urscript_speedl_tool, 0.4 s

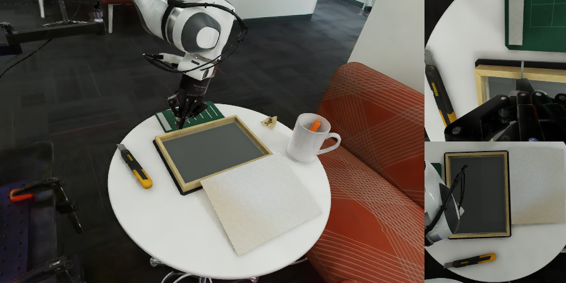R -52 498 614, -27 94 -19, 85 33 40, 1. Camera 551, 6 67 74, 100 -9 0

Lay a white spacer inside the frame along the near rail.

speedl(in_tool([-0.054, -0.021, 0.030, 0.16, 0.00, -0.03]), a=5)
rq_move(255)
